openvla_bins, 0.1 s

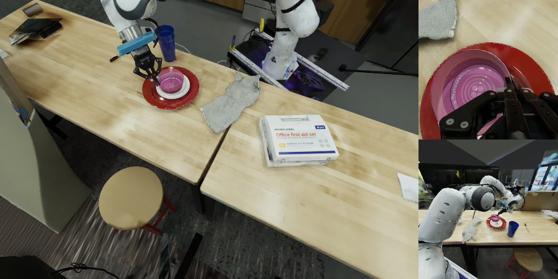R -219 -238 849, 38 80 47, -90 43 0, 4. Camera 724, 1 -48 -88

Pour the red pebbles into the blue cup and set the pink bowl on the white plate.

128 129 130 128 128 128 1
